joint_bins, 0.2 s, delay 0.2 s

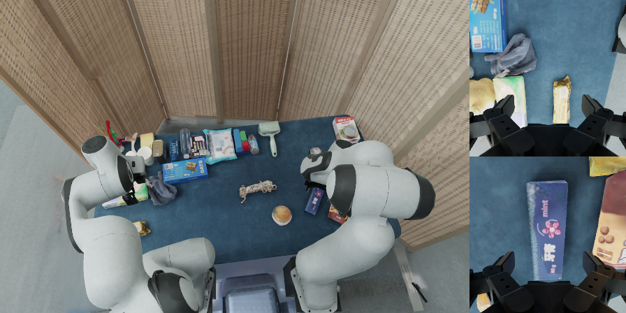R joints 12 1 -25 -159 8 147 -36, 321 -315 67, -20 11 -97, -47 -88 0, 85. L joints 16 -42 17 -156 12 115 58, 271 433 295, 0 -1 -100, -98 -18 0, 85. Camera -147 45 1253, 50 1 -87, -3 -100 -3

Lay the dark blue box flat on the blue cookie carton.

128 128 128 128 128 128 128 255 128 128 128 128 128 128 128 255
